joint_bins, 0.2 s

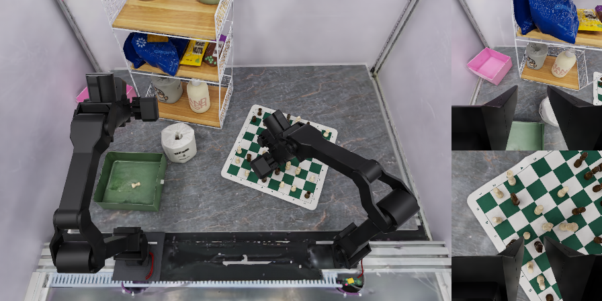R joints 35 91 62 -42 0 -1, 283 -107 85, 27 19 -94, 58 -81 0, 27. L joints 0 70 74 -44 -1 -1, 353 307 286, 76 2 -65, 3 -100 0, 39. Camera -172 13 946, 49 3 -87, 1 -100 -3

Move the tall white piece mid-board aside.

101 142 138 132 129 128 78 128 128 128 128 128 128 119
